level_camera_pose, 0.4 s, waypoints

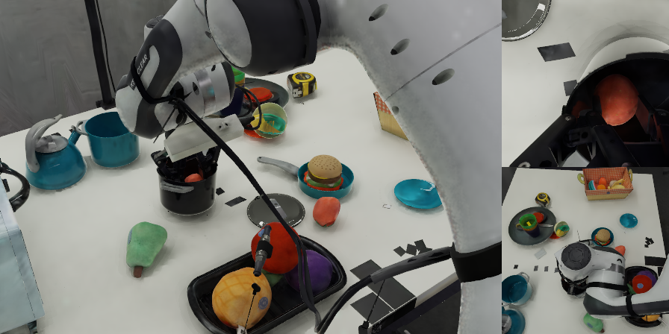R -116 652 903, 5 99 12, -89 10 -45, 40. Camera 698, 0 57 82, 100 0 0
R471663476505599512411510455040

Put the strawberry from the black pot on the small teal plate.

R471663474506599512411510455041
